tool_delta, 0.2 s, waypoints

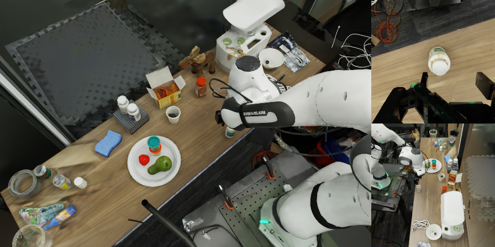R 174 916 484, 1 100 -2, -92 0 -39, 69. Camera 1046, 0 89 46, 100 1 0

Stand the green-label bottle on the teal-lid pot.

R504488502500499499501
